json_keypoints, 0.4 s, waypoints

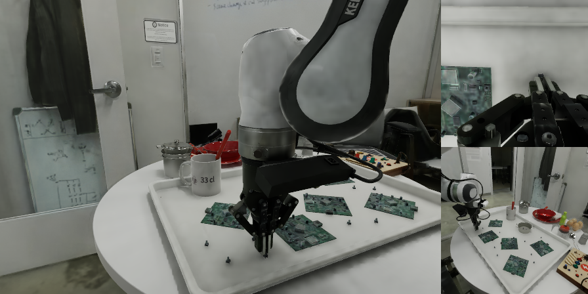R 438 241 24, -1 0 -100, 11 99 0, 1. Camera 129 497 305, 84 -47 -25, -49 -87 -2
{"arm": {"points": [438.9, 241.4, 144.3, 436.6, 230.3, 24.3, 439.0, 251.6, 24.2]}}

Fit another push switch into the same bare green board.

{"arm": {"points": [434.8, 237.8, 179.9, 432.7, 227.4, 60.0, 435.0, 247.2, 59.9]}}
